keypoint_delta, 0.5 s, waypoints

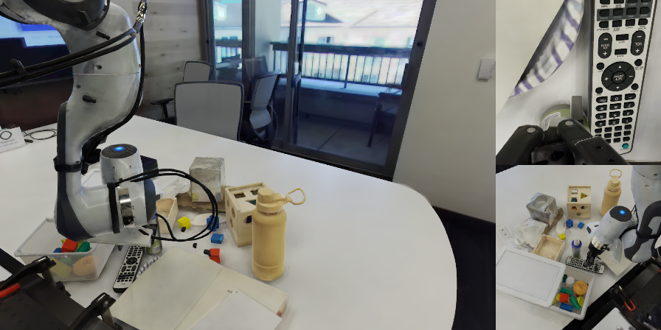R -324 572 654, -16 96 23, -99 -15 -6, 60. Camera 648, 0 44 90, 100 1 0

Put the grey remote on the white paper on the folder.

R495551519493498504502498502
